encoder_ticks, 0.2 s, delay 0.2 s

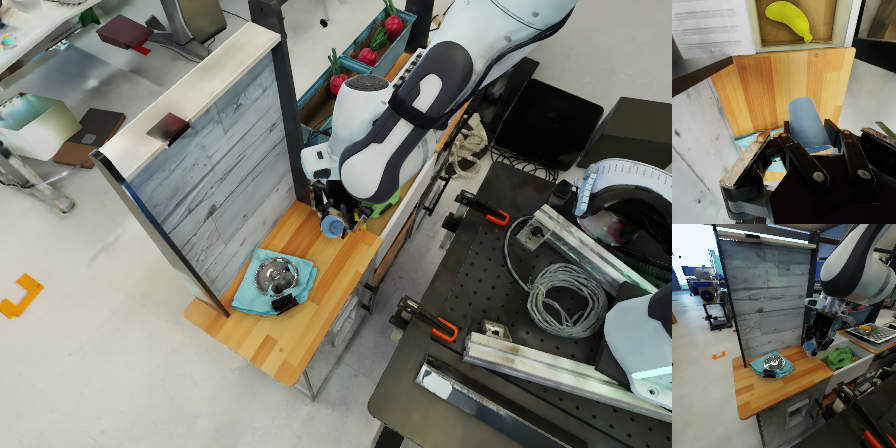R joints -22 50 21 -117 -3 163 -96, 565 40 93, 2 25 -97, -100 -1 -2, 47. Camera 316 408 848, 29 -43 -86, -83 -55 0
1792,2613,2285,722,2011,3908,955,47

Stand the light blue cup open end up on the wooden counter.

1533,2794,2469,804,2072,3794,738,8
